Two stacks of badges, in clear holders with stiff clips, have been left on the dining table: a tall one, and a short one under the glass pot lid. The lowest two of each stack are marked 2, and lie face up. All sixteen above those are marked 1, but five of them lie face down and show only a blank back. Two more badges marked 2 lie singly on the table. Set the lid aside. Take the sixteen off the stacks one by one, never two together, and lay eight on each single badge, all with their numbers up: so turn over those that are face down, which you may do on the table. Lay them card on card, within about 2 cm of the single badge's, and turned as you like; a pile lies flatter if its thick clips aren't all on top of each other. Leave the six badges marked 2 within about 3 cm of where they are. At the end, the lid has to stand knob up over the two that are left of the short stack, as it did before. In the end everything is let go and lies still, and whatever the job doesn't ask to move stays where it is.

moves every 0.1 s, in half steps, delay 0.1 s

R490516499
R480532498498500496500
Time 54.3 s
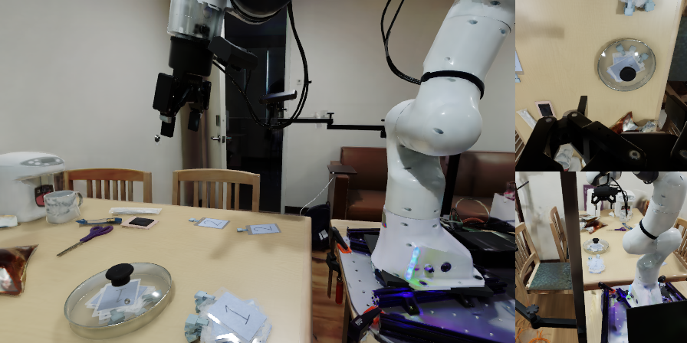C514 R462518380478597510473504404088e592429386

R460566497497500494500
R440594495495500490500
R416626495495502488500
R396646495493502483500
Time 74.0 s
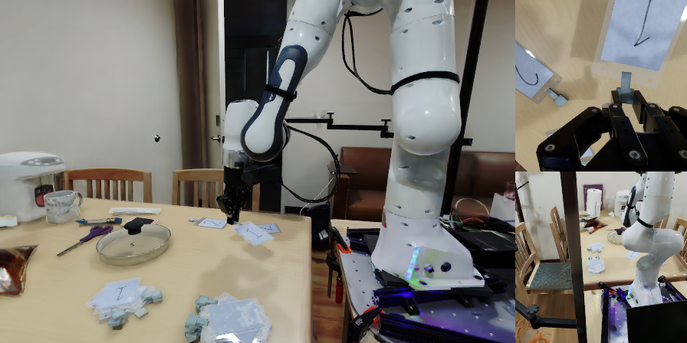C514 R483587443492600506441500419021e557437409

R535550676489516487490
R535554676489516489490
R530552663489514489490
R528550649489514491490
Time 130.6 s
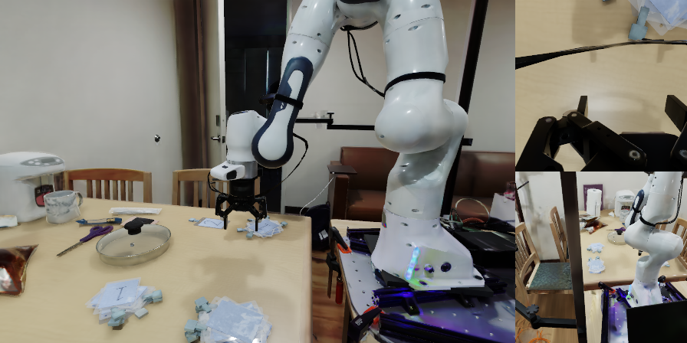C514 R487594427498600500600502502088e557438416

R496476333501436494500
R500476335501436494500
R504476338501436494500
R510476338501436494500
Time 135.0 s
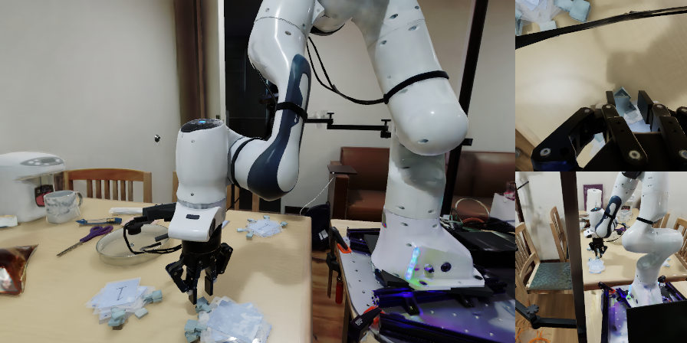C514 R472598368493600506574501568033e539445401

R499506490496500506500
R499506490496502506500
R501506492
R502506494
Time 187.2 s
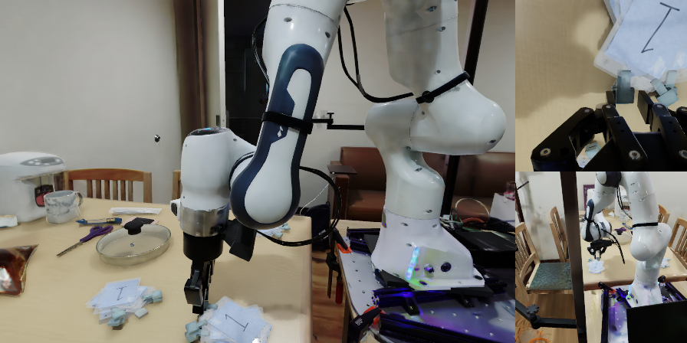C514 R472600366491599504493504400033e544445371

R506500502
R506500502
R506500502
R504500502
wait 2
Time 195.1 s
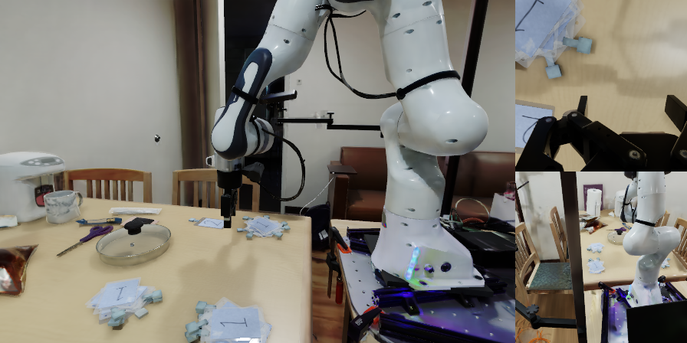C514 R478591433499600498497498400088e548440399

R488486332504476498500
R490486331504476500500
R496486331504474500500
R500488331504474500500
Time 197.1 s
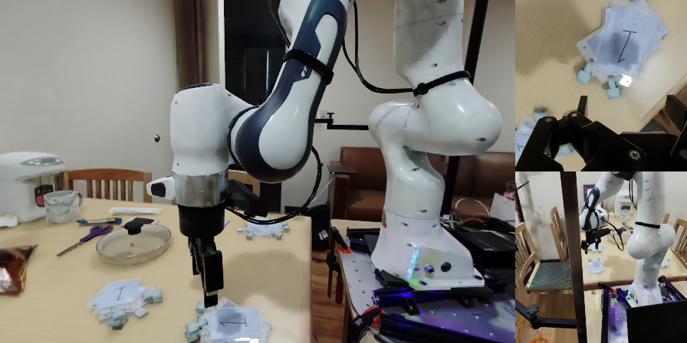C514 R476585354499600500541500409088e554437380

R496506502
hold
hold
hold
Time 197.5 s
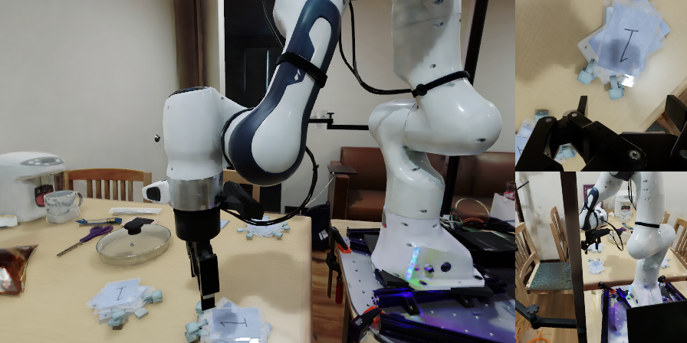C514 R476586354500600500540500408088e553438380

R502496498
R502496498
R502496500
R502496500
R502496500
R502496500
R502496500
R494514499502492504460
R486530497503486506460
R474556494505476510460
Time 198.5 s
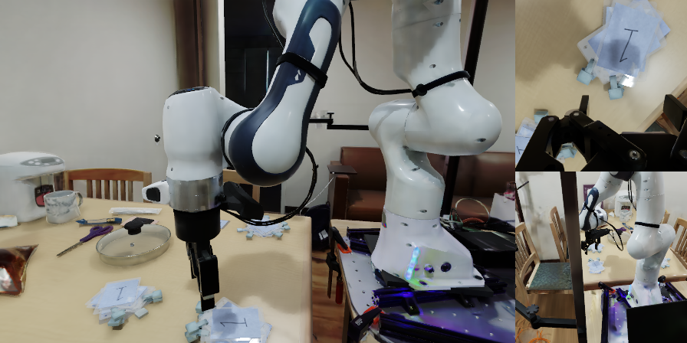C514 R476586354500600501542501409076e552438380

R463580489505468516460
R463582487503472514467
R469578489503478510477
R473560492501484508486
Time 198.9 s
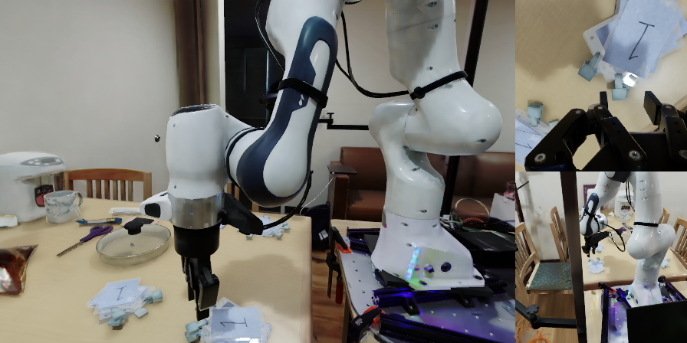C514 R473594353495600503552505415038e547442377

R474546494501490508500
R478532496499492506500
R482524498499494506500
R484520499499494506500
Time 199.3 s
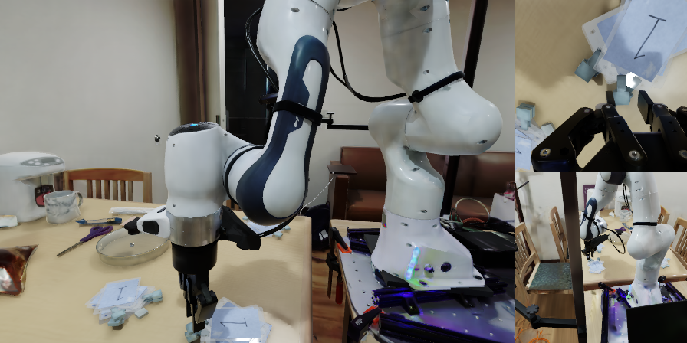C514 R472599353494600504553506416033e543445376

R484518499499494506500
R486518499499494506500
R486518499499494506500
R486516499499494506500
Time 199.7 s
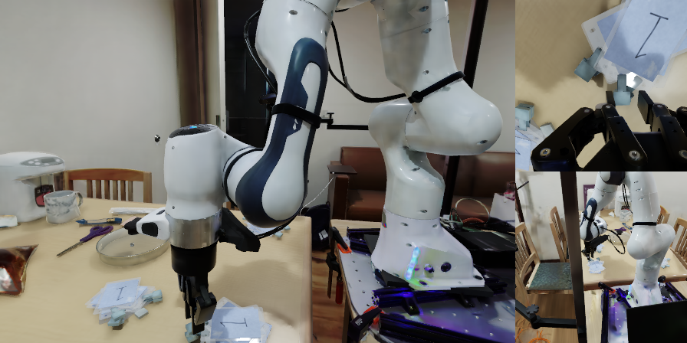C514 R472599353494600503553506416033e542445375

R486516499500494504500
R486514499500494504500
R488514499500494504500
R490514499500496504500
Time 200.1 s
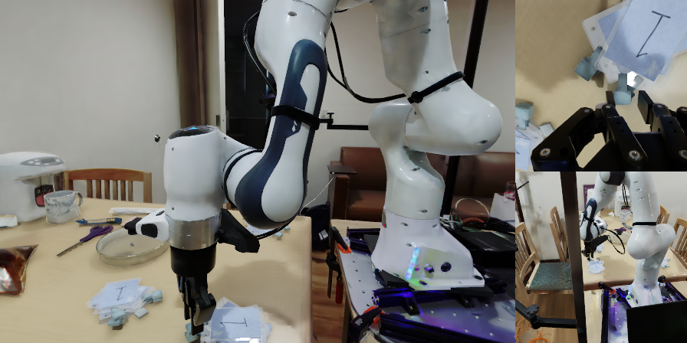C514 R471600353493600503554506416033e542446375

R494510499
R496506500
hold
hold
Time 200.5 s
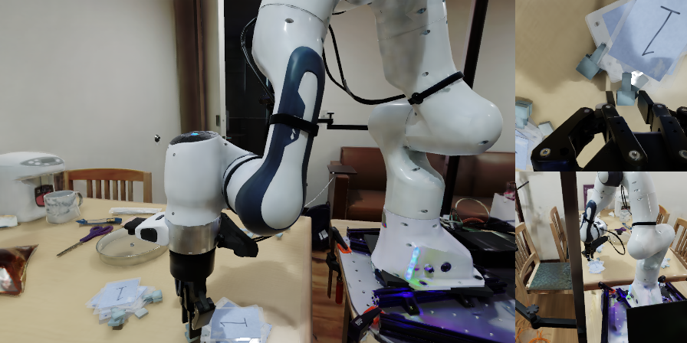C514 R470602353492600503556507417033e540447374

R500496500
R502496498
R504498498
R504498500
R504498500
R504498500
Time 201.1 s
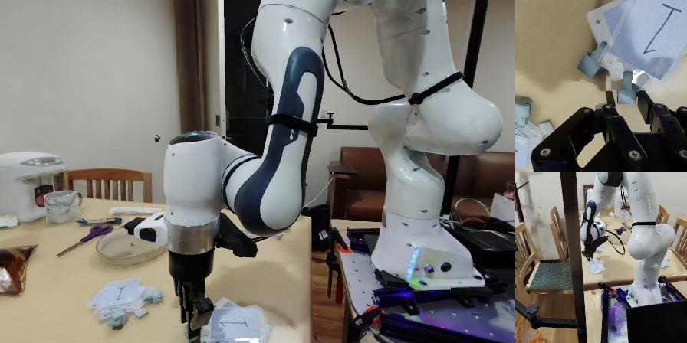C514 R470602353492600503555507417033e540447374

R504498500
R504498500
R504498500500500500467
R504498500500500500467
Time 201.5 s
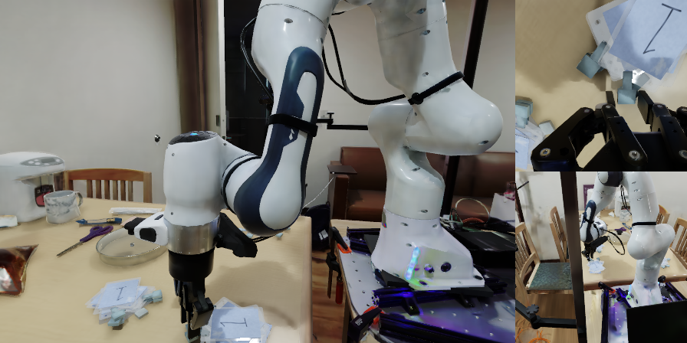C514 R470602353492600503555507417030e540447374

R504498500500500500470
R504498500500500500479
R504498500500500500480
R504498500500500500480
R502498500
R502496500
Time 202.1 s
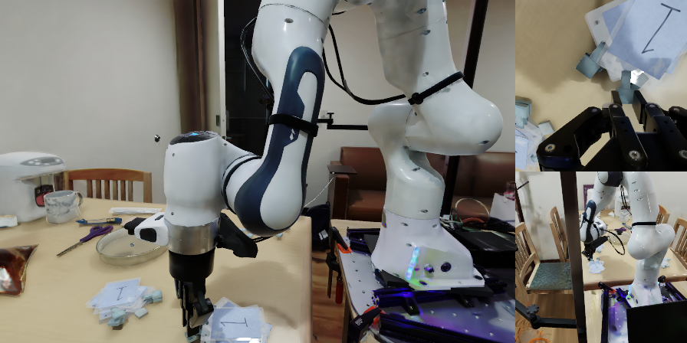C514 R470602353492600503555507417020e540447374

hold
hold
R500480500
R500464502
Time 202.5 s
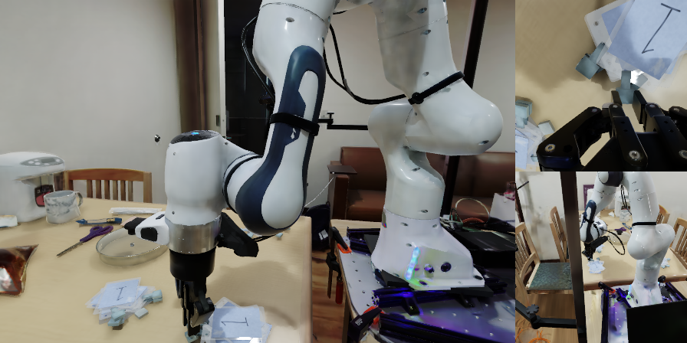C514 R470601352492600503555507417020e542446374

R500446528
R501436554
R503444607501502494490
R504458649501502492490
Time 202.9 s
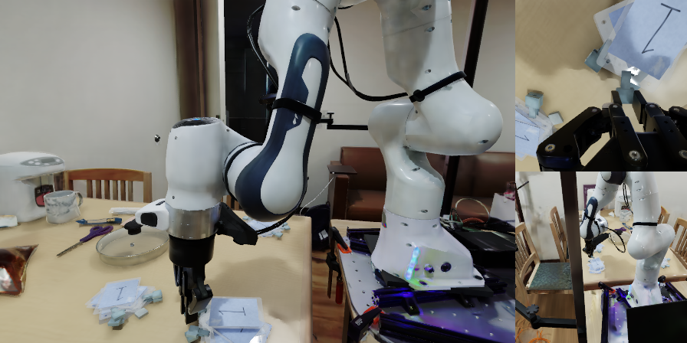C514 R469594357490599502555507417020e545443378

R503470679501504492490
R504478689501504492490
R507482685499504492490
R509482679499502492490
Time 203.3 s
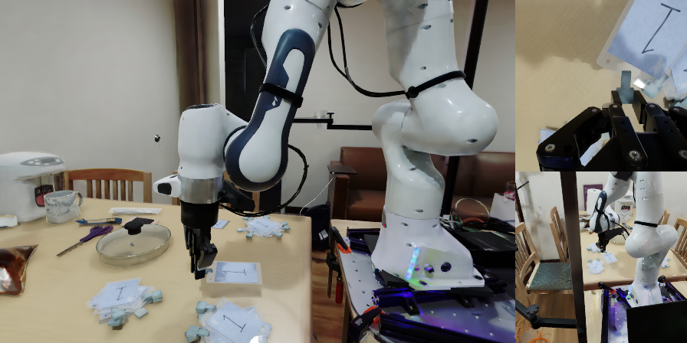C514 R468590384492600503553506415020e548439387

R513486676499502492490
R519490676497502492490
R527496675497502492490
R534500673497502492490
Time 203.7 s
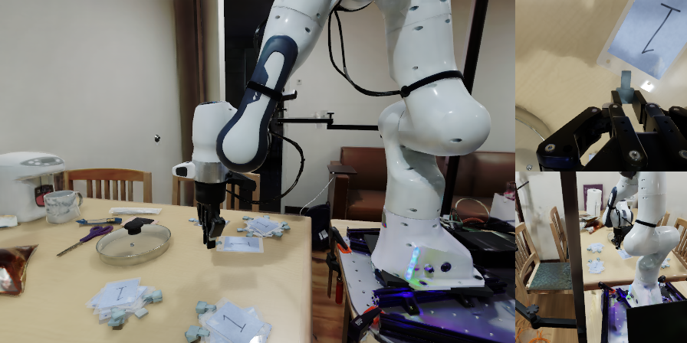C514 R471589412494600502551505414020e550438396

R540506672497502492490
R544508670497502492490
R544512668497502492490
R542518670497502492490
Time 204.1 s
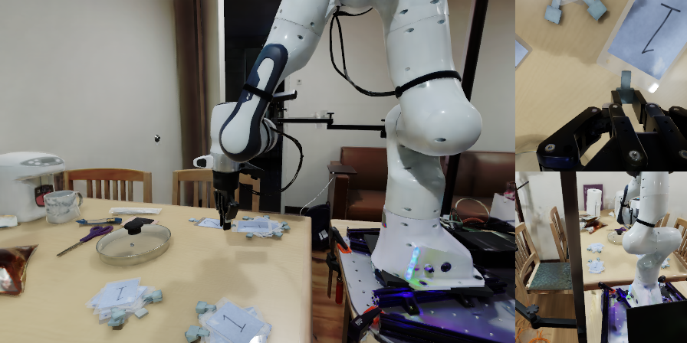C514 R479589438496600502549504413021e551439404

R535522653497502492490
R530524639497500492490e476528566
R517530606497500494490e473530560
R508536577495500494490
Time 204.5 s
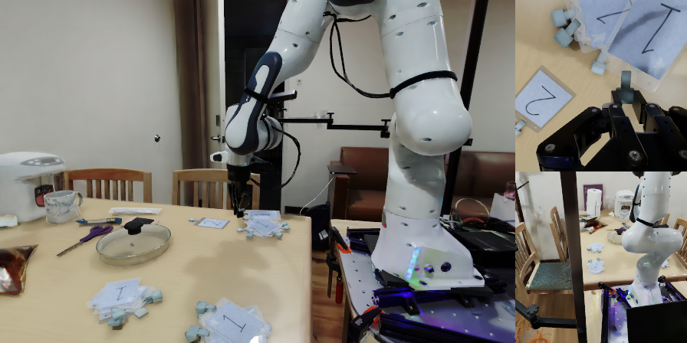C514 R486590459498600502548503412021e550440411

R498546546497498494490
R490554523497498494490
R485550511496498496490
R483544509
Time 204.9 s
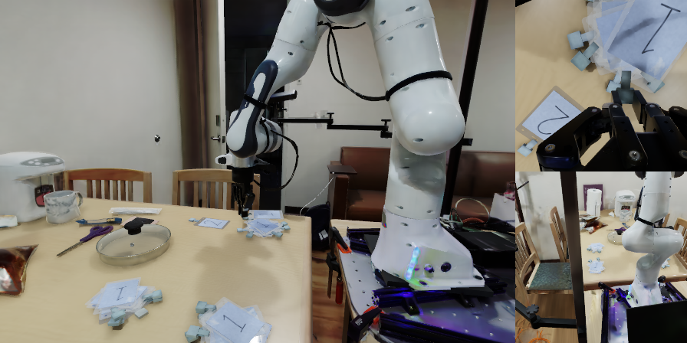C514 R488595463500600501548500412021e548443415

R483536511
R485530515
R485524515
R485520515
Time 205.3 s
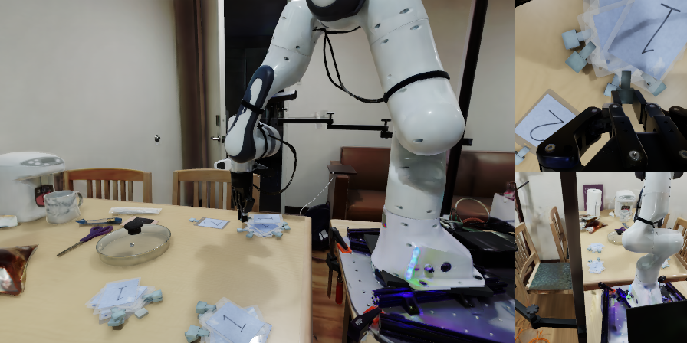C514 R488597463501600500548500412021e546445416

R485518515
R483516515
R487516513
R491512509
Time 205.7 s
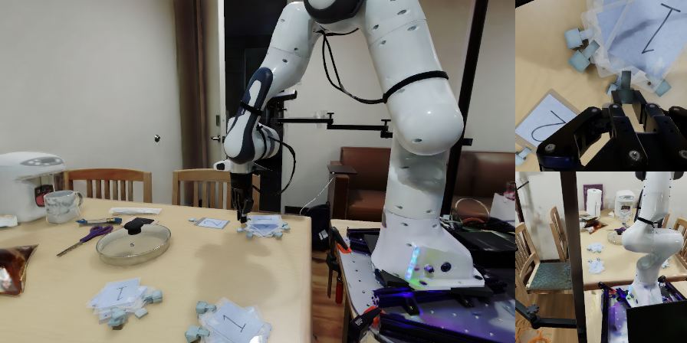C514 R486599464500600500548500412021e544446417

R496508504
hold
hold
R500496498
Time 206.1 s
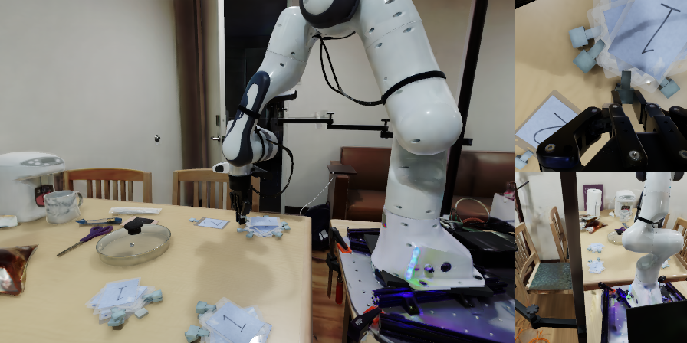C514 R485600465500600500548500412021e543447418

R502494498
R502494498
R502496498
R502496498
R502494498
R502496498
R502496498
R502496498500500500540
R502496498500500500540
R504480496500500500540
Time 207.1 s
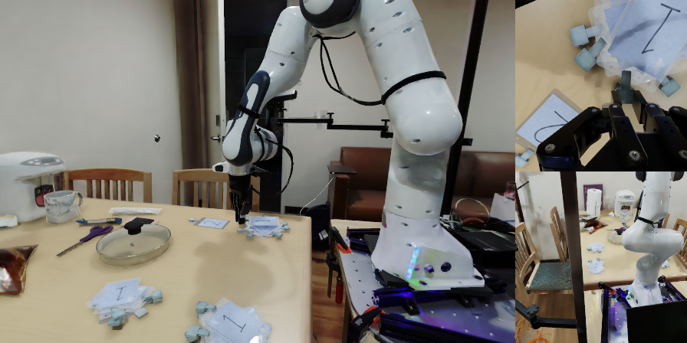C514 R485600465500600500548500412030e544447418

R504464496500500500540
R501454462500508498540
R500448430498516498540
R498458377498528496532
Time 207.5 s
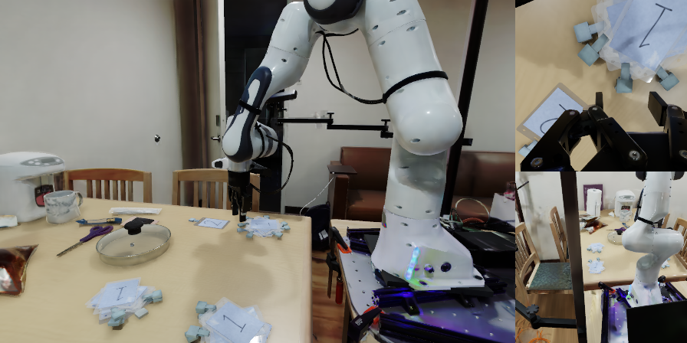C514 R483594461498600501545502411070e546444414

R495468341498538496523
R497478321499542494514
R497482317499546494505
R499482323500546496500
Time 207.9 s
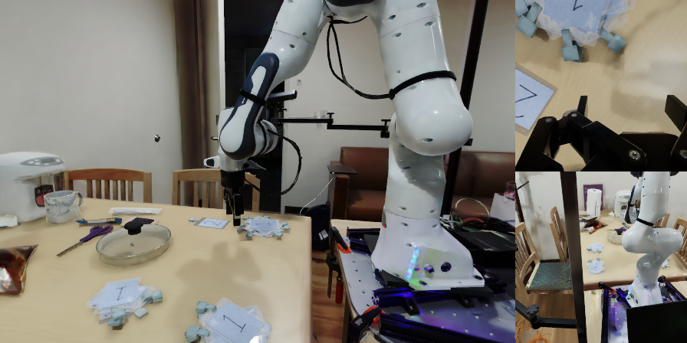C514 R480592438499600499529499404088e549440406

R498482329502546496500
R498482331504546498500
R498482331504546498500
R498484331504546498500
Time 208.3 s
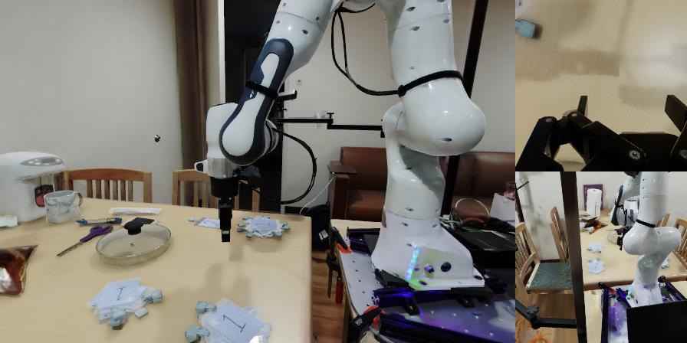C514 R478589411500600498507498400088e552437396

R498484331504544498500
R500486333504542498500
R502486338504542498500
R502488358504538498500
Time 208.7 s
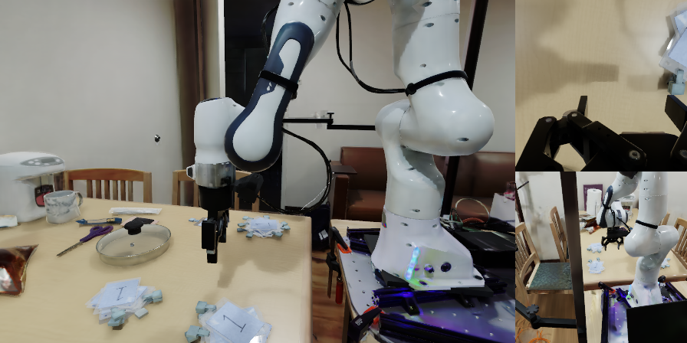C514 R477587384499600498486498401088e555436389

R500490378504534496500
R497492413504526496500
R495494441504520496500
R496498474504512494500
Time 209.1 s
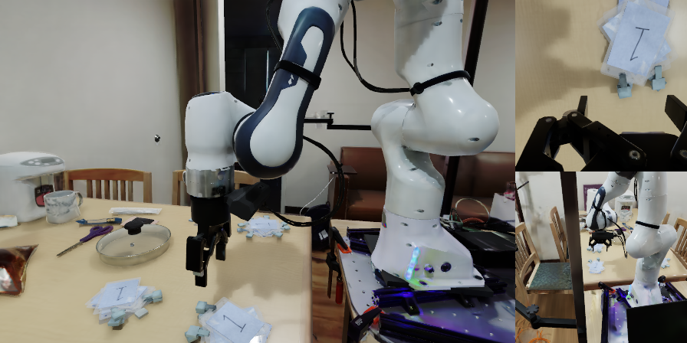C514 R477586366498600498472497404088e556436385

R497500492504508494500
R498502502504504494500
R500504502504504494500
R500504502504502494500
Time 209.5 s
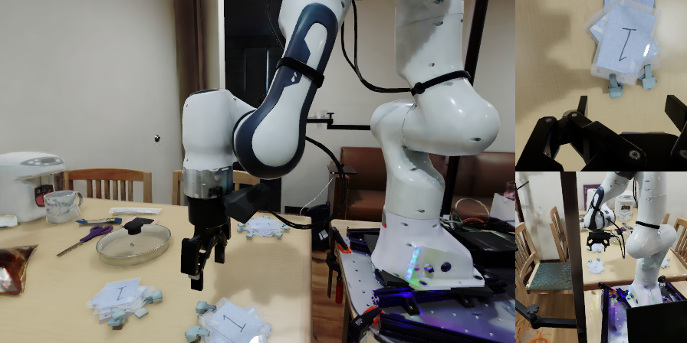C514 R477585365497600498470497405088e556436384

R500504502504502494500
R500504502504502494500
R498504502
R498506502
